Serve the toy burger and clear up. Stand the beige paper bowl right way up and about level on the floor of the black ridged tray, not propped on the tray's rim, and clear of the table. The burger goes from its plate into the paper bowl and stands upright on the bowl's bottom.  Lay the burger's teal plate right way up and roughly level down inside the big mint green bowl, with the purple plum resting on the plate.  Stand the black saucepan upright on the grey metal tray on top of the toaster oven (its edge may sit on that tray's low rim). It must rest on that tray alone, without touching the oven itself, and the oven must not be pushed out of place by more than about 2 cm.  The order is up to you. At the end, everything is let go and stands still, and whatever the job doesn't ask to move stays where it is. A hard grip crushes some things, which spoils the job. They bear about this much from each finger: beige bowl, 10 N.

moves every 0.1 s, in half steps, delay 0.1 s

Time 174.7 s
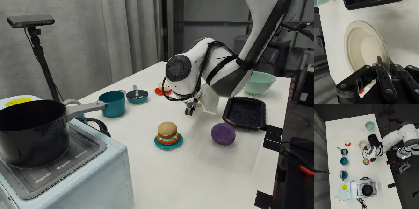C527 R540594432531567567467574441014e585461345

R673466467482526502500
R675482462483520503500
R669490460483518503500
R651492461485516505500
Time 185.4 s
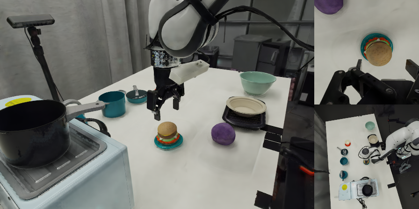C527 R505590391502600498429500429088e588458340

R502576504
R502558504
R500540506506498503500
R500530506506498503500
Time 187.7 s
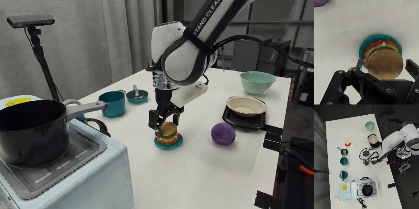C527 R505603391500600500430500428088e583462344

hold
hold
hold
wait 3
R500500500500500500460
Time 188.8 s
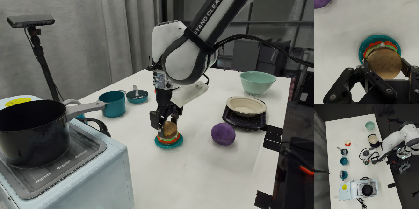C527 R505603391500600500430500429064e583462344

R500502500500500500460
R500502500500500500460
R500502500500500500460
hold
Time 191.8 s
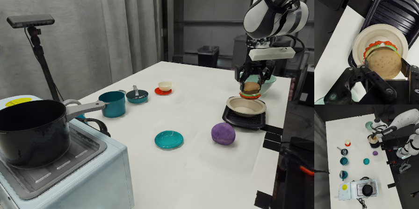C527 R591586434502600501400502500064e614450340

R493490513
R495490511
R495490511
R496492513
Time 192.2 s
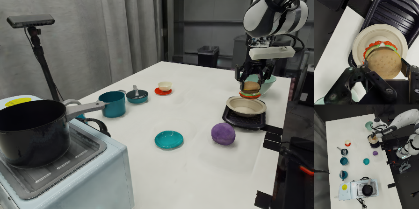C527 R591585434501600500400501500064e614450340

R497496511
R499500507
R500506503
R499506501
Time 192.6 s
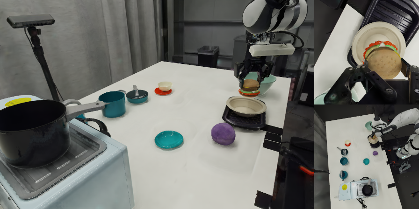C527 R591584435500600500400500499064e614450341

R499506499
hold
hold
hold
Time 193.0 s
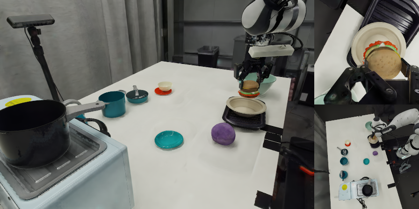C527 R591585435501600499400501499064e614450342

hold
R500512503
R500524503
R500552503
R502574504
R502582504
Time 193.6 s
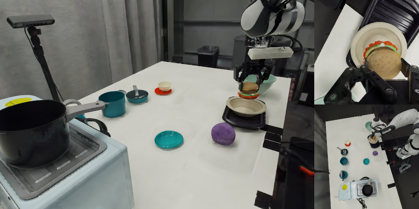C527 R590589435500600499400500500064e612452344

R503582503
R503566500
R501550501
R501530501
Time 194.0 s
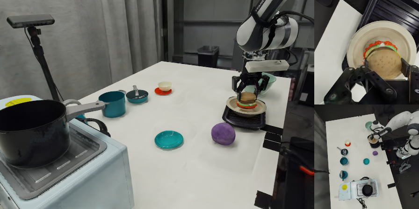C527 R591600435501600498400501500063e609455350

R500518503
R502508504504498501525
R502502504504498501525
R500500503504500501525
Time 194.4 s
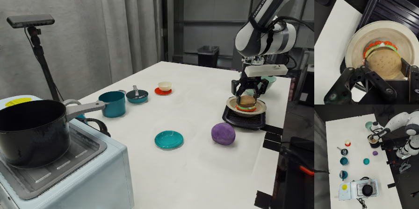C527 R591602435501600498400501499071e608456352

R501500501504500501518
R500500500503500500508
hold
R501502496
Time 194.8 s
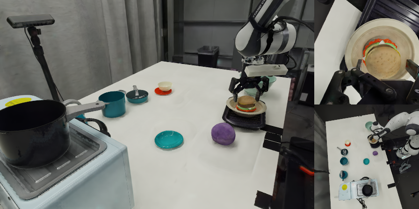C527 R591602436500600500400500500088e608456352

R501502496
R501502496
R501502496
hold
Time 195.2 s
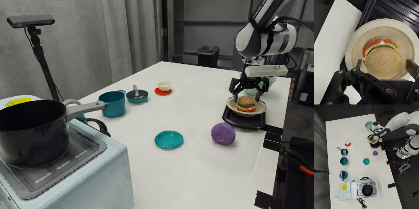C527 R591602436500600500400500500088e608456352

hold
R500484500
R500468500
R500430500
R501396499500498500500
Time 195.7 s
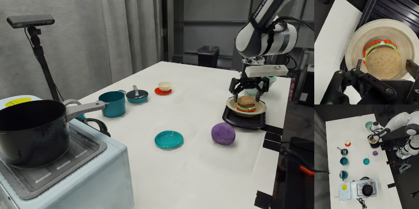C527 R590600436500600501400500499088e609455350

R478394479501472496500
R454406461504448493500
R409440430504438490460
R375472402503438491460
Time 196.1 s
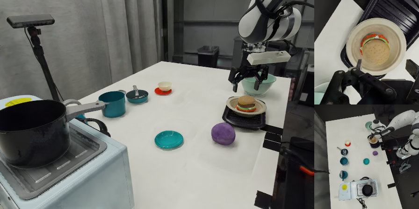C527 R582587433502600504403503476081e611451342

R356494387500444492460
R352504386500450492470
R355506394503448491480
R358506400507446490490
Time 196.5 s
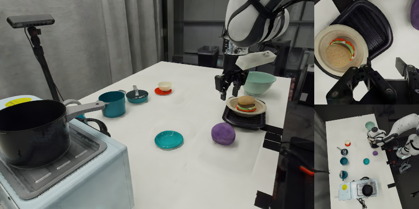C527 R560588417503600504413505451045e609450336

R357506404508444491500
R355508405508442491500
R352512408508442491500
R348516413508440491500
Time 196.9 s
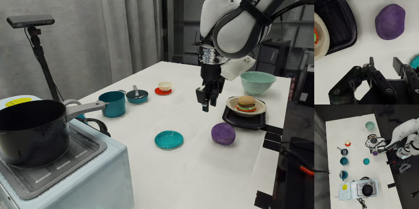C527 R538588400505599509433510426044e604450334

R344516420508440491500
R341518426508440491500
R357518438505446491500
R374518449505452491500
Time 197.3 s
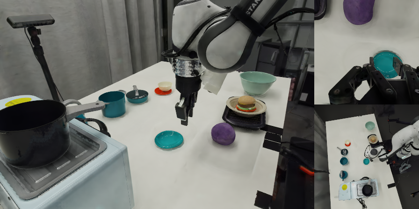C527 R515590385503599515459514410044e597452333

R410514472504466490500
R437510487504476490500
R465506502503486491500
R482502510503492494500
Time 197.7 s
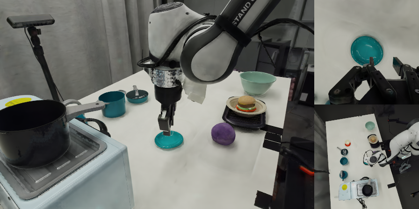C527 R504592379502599516473516405044e590455334

R492500514503496494500
R496500513503498494500
R496498513503500494500
R496498513503500494500
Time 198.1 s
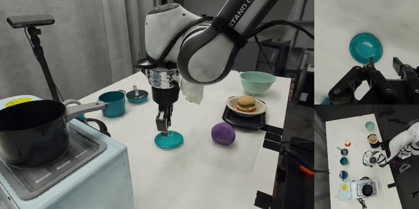C527 R503592379502599516475516405044e589456335

R496500510
R497500509
R499502504
hold
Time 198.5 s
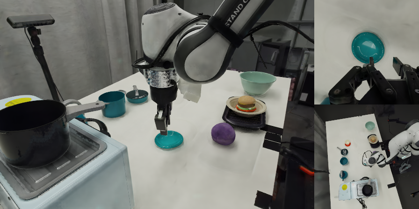C527 R503592381504598517476517405044e589456335

hold
hold
hold
hold
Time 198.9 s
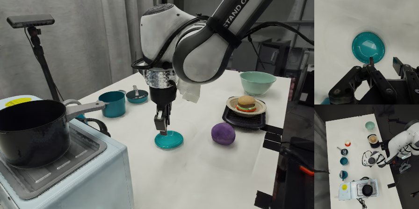C527 R503592381504598517476518405044e588456335

hold
hold
R503510500
R504520501
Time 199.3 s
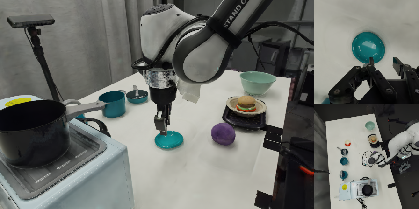C527 R503592381504598517475518405044e588457335

R507546504
R507564507
R503562506
R500562503
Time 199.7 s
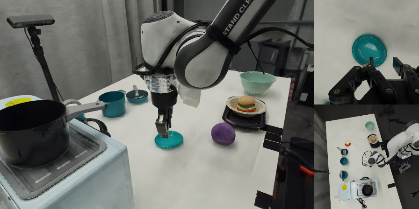C527 R504598382506598518475519405044e586458337

R496552499
R493544499
R491534497
R490528499
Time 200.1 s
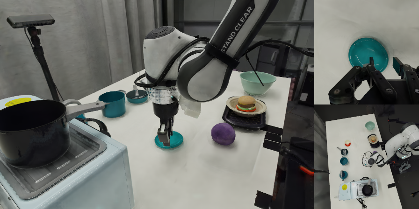C527 R505605382506598517475518405044e582461339

R490526502
R490524502
R490520502
R489520500
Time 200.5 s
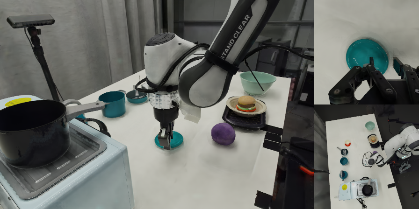C527 R505608382506598517475518405044e581462340

R489520500
R489518500
R489514500
R490510502
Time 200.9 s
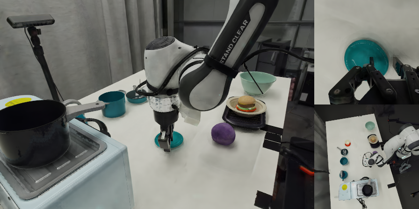C527 R505610382506598517475518405044e579463341

R490506502
R490504502
R492504500
R494504500
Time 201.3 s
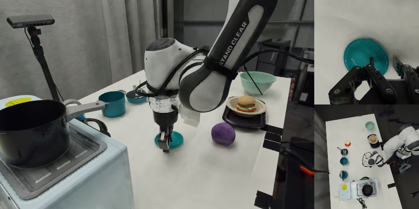C527 R504610382505598517475518405044e579464341

hold
hold
hold
hold
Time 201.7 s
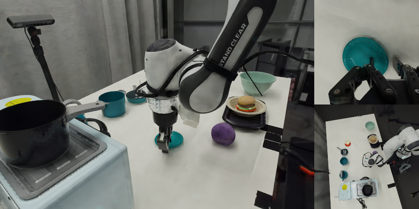C527 R504611382504598517475518405044e579464341

R501500501500500500460
R501500501500500500460
R501500501500500500460
R503500500499500499469
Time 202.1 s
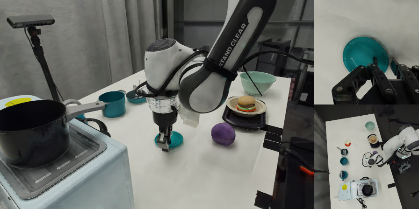C527 R504611382504598517475518405021e579464341

R501500499499500499480
R503500497499500499483
R503502497499500499484
R503502497499500499484
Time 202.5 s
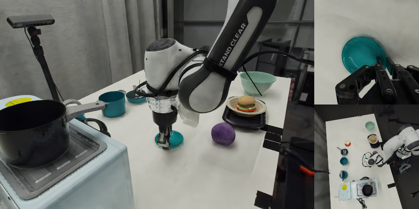C527 R504610382504598517475518405017e579464341

R503502497
R503502497
R503502497
R503502497
R503502497
R503502497
R503488497
R503474497
R516448510499514501490
R527424523499528501490
R565416559499538504490
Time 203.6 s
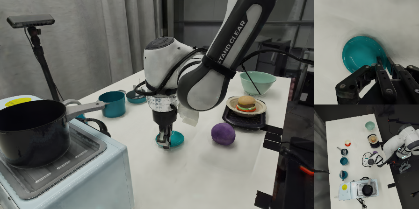C527 R505608383506599516470517406015e581463341

R597418587500544506485
R627428608500540506486
R644438613502536504486
R648444611499534504490
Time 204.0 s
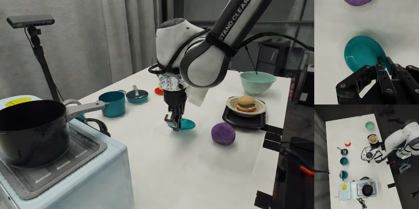C527 R519599399508599514451516414014e589458342

R644446607499534504490
R639448606500536506490
R637448606500538506490
R634448606500540506490
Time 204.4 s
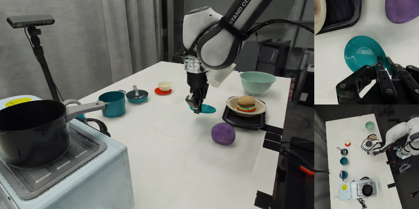C527 R540594418509599511434515426014e597455344

R634448606499540507490
R630448610500540506490
R625448615500540506490
R624448619499540504490
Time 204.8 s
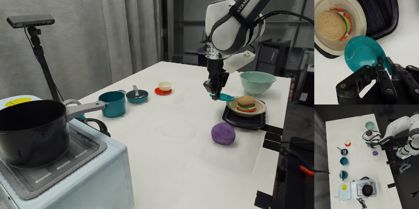C527 R562590434510599508419513443014e603454346

R621450622499542504490
R620454626499542504490
R619460630499540504490
R619464633499540504490
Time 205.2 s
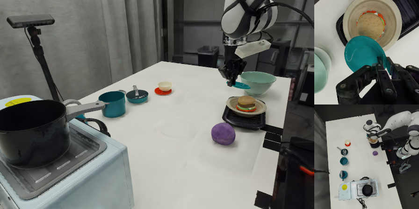C527 R582583451510599505408511463014e607456351

R622466636499540504490
R619468636500540503490
R617468638500540503490
R600470624500534503490
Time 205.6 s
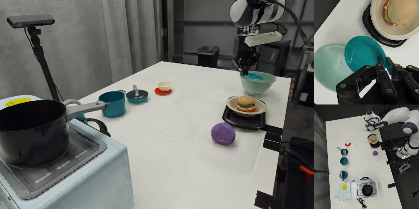C527 R602579468508600501402508484014e610460360

R587472611500530503490
R560478588501522501490
R540482568500516500490
R518486545501508499490
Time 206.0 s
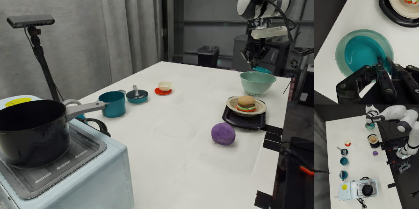C527 R614576480507600499400507497014e611466368

R506488531
R500488520
R500486517
R500484514
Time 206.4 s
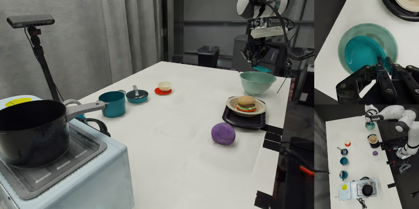C527 R614577482507600499400507497014e611468370

R502484513
R502486510
R500492506
R499496501
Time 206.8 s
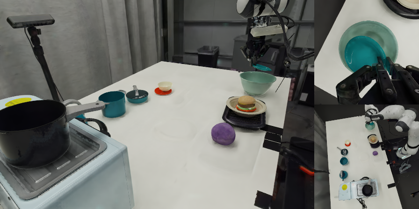C527 R615575484507600500400507499014e611468370

hold
hold
hold
hold
